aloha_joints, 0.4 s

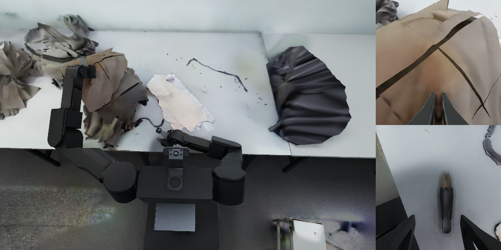R joints -41 13 76 -99 -42 -10 64, 350 105 58, 21 49 -85, 92 -40 0, 54. L joints 79 -57 -53 63 71 -2 -65, 615 491 390, 73 -3 -69, -4 -100 0, 9. Camera -175 -47 1194, 50 1 -87, 2 -100 0
[1.378, -0.989, -0.923, 1.095, 1.245, -0.032, -1.132, 0.09, -0.722, 0.225, 1.318, -1.729, -0.737, -0.174, 1.123, 0.54]

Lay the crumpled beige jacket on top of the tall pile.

[1.356, -0.999, -0.920, 1.111, 1.252, -0.031, -1.116, 0.40, -0.719, 0.196, 1.331, -1.640, -0.734, -0.143, 1.069, 0.54]
